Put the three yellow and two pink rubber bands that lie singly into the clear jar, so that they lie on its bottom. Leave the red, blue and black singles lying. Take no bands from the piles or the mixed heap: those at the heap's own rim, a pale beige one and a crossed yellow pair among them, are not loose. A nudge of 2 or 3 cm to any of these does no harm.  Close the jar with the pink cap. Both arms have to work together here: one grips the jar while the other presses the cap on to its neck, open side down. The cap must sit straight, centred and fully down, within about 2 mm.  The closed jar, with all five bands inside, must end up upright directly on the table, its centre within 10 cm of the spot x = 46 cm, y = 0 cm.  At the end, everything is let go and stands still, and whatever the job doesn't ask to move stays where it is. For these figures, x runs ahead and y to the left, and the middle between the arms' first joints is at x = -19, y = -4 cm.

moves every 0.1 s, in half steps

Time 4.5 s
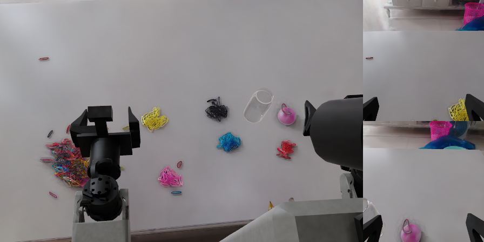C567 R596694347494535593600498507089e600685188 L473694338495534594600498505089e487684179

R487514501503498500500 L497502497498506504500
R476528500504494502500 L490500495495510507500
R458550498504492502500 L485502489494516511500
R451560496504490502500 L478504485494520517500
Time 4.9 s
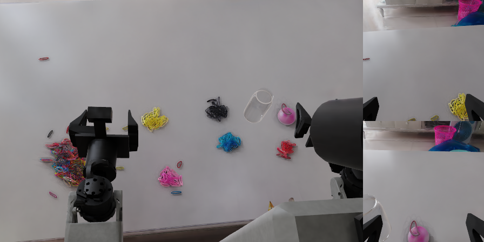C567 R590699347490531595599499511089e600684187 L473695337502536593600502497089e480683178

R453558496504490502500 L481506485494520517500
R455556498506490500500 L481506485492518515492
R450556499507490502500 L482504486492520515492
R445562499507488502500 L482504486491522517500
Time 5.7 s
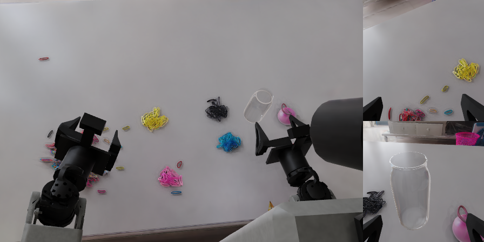C567 R572720346477521595597501523089e599685188 L468699331519548586593519469081e453676176

R470532503506494500500 L477506480490528522493
R479518503 L473508479489532526492
R489508502 L471510480489532526500
R496500501e513502505 L474510480489532524494
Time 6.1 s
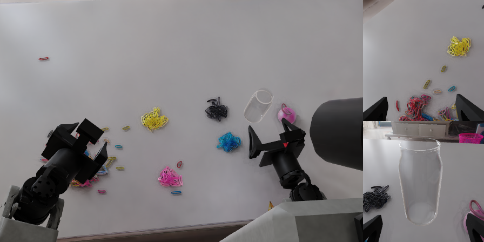C567 R569725346475520595597501525089e598686190 L464701327529557577580529448070e434667177

R494498503e513502505 L474510480489530524500
R494498503 L474508480489530524494
R501498504 L474508480489532524500
L474508480489532524494
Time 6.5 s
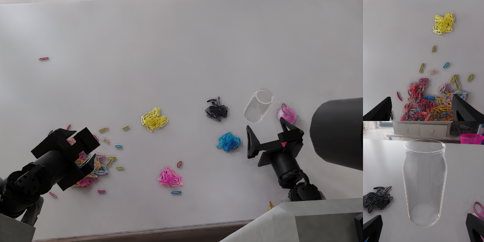C567 R568724346474519595597501526089e599686190 L460704322536569563559535428061e416655182

L474508480490532525500
L474508480490532525494
L474510480489530524500e447450531
L474508480489530524495e453454532
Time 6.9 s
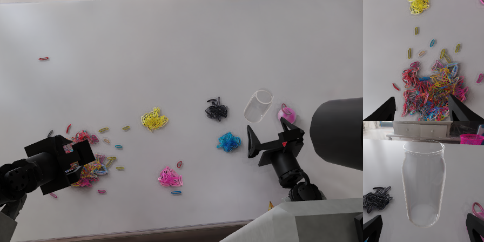C567 R568724346474519595597500526089e599686190 L455707317537579549535537414054e404643188

L474506483490530522500
L477510480490532522494
L474510483489532524500
L477510483489532524494
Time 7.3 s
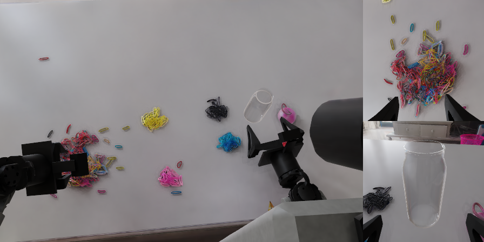C567 R568724346474519595597500526089e599686190 L451710312534587535510533406046e396634195

L478512485489532524500e471464540
L479512486489530524494e475470541
L482508495492528521500
L483506499493532522494
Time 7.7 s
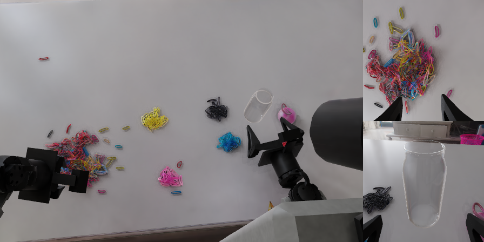C567 R568724346474519595597500526089e599686190 L448715306527594519484524404039e391628203

L477506502492532524500
L478504509493530522494
L484502515496526520500
L488496516499520514500
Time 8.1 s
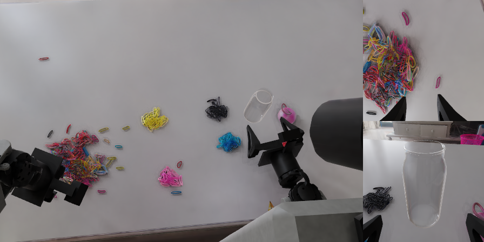C567 R568724346474519595597500526089e599686190 L445719303516598507461513409032e387624212

L491500517498522515500
L489508512496526520500
L494516511493528519493
L498512518496526517493
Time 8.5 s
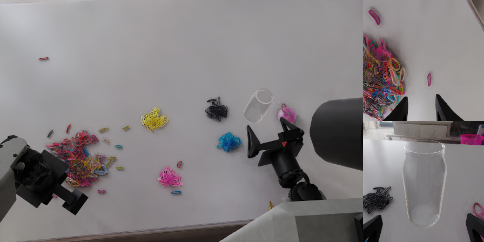C567 R568724346474519595597500526089e599686190 L442723302503600499444501417026e389628215

L500502521501516510500
L502500520
L498504513
L497508508
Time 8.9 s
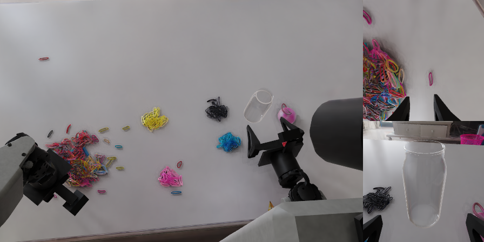C567 R568724346474519595597500526089e599686190 L442726303500600498440499420025e390633216

L500508506
L501508507
L501508507
L501502507
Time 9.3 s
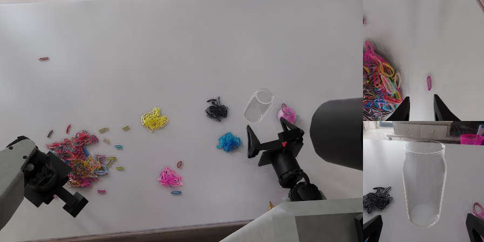C567 R568724346474519595597500526089e599686190 L441728302500600498440499420025e391634215

L502496509
L501494510
L501494510
L501494510
L501494507
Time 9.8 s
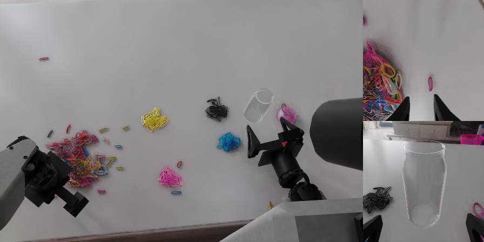C567 R568724346474519595597500526089e599686190 L442728303500600499440499420025e391634215

L501496504
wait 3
R498500507 L496510498
R497500511 L492520497
R493500522500500500495 L485534495
